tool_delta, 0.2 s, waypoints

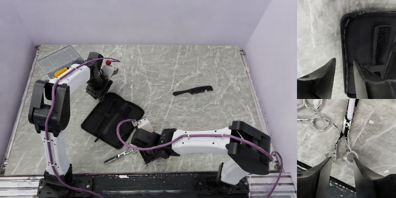R 37 926 289, -25 91 33, 84 3 54, 36. L -194 919 550, 15 96 22, 86 -2 -51, 30. Camera 960, 3 86 51, 100 -4 0

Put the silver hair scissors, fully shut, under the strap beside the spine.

R500500500500500500499 L499499499499499500499
